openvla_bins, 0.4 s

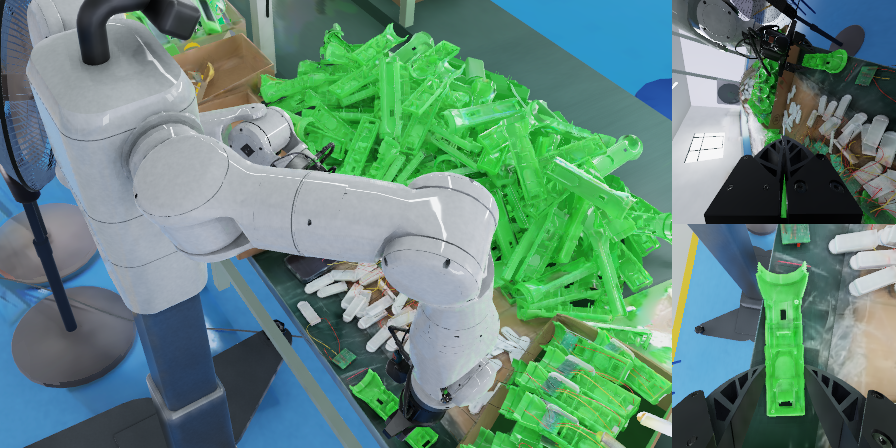R 123 328 1243, -16 54 83, 75 -48 46, 40. L 59 28 1302, 72 70 -3, -48 53 70, 0. Camera 1141, 0 -70 -71

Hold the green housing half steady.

126 126 131 127 131 133 0 128 128 128 128 128 128 0
